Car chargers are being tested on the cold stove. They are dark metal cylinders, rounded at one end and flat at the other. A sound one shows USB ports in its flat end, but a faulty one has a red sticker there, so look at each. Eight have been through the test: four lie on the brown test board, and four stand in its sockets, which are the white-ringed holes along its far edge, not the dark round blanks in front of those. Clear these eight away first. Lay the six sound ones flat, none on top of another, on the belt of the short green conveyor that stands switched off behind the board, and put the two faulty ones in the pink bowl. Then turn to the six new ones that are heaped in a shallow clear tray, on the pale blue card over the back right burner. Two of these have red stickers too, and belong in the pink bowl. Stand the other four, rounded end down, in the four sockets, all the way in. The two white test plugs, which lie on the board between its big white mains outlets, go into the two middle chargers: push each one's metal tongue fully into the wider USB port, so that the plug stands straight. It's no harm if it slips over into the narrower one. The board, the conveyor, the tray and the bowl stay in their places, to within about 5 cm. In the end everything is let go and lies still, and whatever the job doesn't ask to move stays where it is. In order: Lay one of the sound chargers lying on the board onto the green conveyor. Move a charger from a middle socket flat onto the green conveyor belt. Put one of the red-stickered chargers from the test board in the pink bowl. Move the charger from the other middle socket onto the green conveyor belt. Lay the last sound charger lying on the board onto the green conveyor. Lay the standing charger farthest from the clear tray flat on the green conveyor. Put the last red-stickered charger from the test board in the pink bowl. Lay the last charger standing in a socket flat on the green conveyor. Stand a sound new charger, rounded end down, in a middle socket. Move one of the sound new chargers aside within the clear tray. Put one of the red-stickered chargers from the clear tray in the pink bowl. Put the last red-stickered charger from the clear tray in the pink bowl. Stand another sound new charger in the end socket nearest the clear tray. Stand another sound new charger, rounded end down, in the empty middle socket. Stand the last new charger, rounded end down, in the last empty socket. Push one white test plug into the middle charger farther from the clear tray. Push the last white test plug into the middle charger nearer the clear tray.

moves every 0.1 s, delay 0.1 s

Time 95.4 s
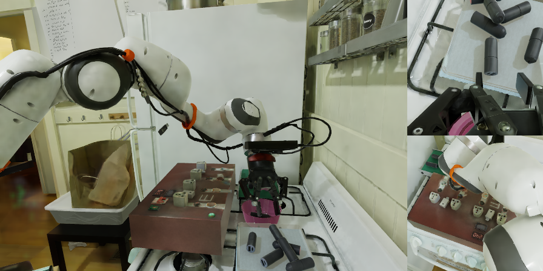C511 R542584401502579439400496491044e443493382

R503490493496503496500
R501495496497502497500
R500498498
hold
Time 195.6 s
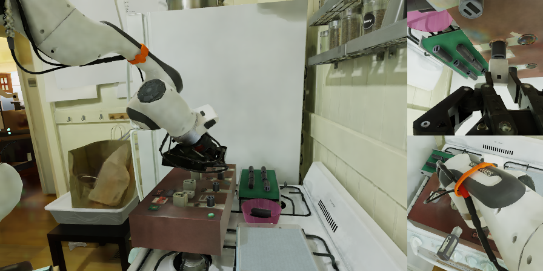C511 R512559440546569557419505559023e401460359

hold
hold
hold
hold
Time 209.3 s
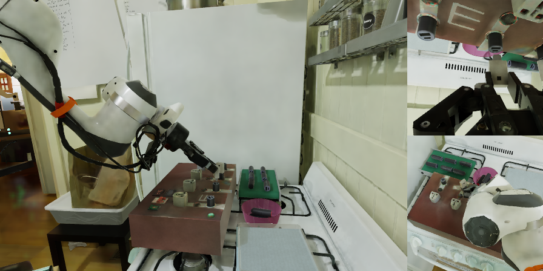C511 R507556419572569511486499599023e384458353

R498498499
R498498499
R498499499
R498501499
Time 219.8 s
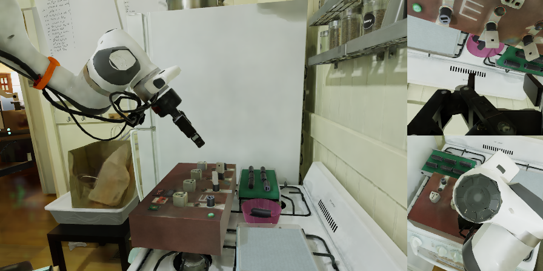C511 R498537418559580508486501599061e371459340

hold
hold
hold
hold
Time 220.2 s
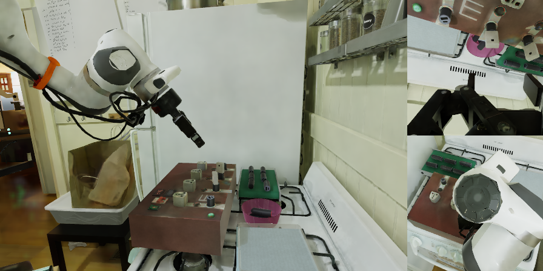C511 R498537418559580508486501599061e371459340

hold
hold
hold
hold
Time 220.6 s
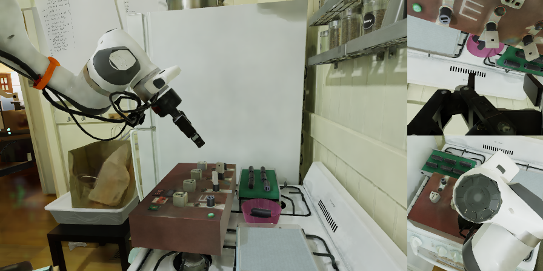C511 R498537418559580508486501599061e371459340

done
